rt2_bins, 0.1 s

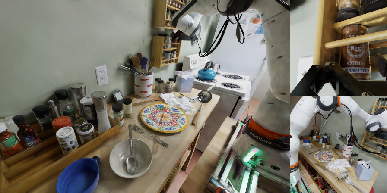R 738 -439 395, 72 -40 -57, 47 88 -2, 62. Camera 88 566 408, 63 -63 -46, -69 -72 4

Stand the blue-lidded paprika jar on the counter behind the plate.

0 128 128 128 128 128 128 192
